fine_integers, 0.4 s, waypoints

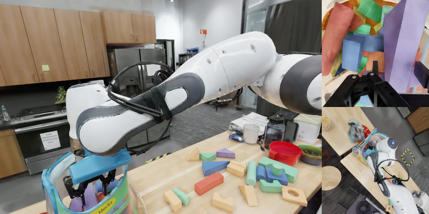R 499 600 204, 4 10 -99, -4 99 10, 58. Camera 59 635 585, 79 -55 -28, -59 -81 -7
49855,60028,20430,-511,30944,1519,5829

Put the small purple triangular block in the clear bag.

49721,60026,20775,-535,30937,1461,5764
